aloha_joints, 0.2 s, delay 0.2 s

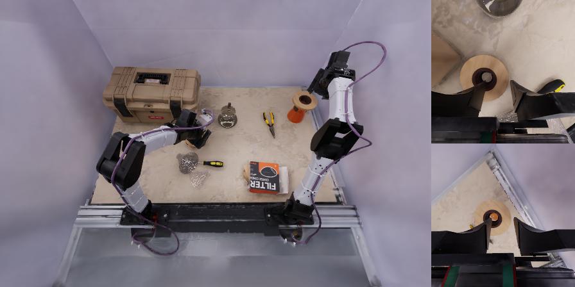R joints -16 126 130 -52 11 13, 523 -480 195, 56 -35 -75, -54 -84 -1, 54. L joints -28 102 60 -11 11 13, 357 85 43, 43 -45 -79, -72 -70 1, 58. Camera -110 11 854, 48 -1 -88, 0 -100 1
[-0.496, 1.780, 1.055, -0.189, 0.194, 0.234, 0.66, -0.287, 2.205, 2.261, -0.911, 0.184, 0.222, 0.62]

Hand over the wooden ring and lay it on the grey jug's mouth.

[-0.514, 1.840, 1.022, -0.067, 0.172, 0.217, 0.66, -0.287, 2.228, 2.325, -0.986, 0.184, 0.222, 0.62]
